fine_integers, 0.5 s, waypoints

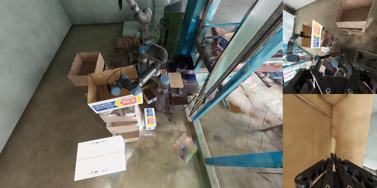R -517 -189 311, 16 73 -67, 13 66 74, 5. L -166 515 697, -23 -47 -85, 11 86 -51, 88. Camera -566 -970 1300, 19 49 -85, 91 -42 -4
-51698,-18913,31145,2801,27756,12352,458,-16586,51465,69674,-2413,-28364,7571,8758

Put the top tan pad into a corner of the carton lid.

-50061,-18105,30102,2810,27730,12375,0,-16588,51448,69678,-2419,-28359,7582,8760
